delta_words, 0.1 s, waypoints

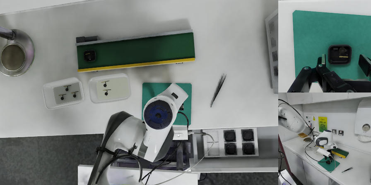R -45 874 -62, 0 100 0, -100 0 -5, 65. Camera 917, -17 99 -1, 99 17 0

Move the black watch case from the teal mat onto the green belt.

R down 1 near 1 tipaway 0 close 1
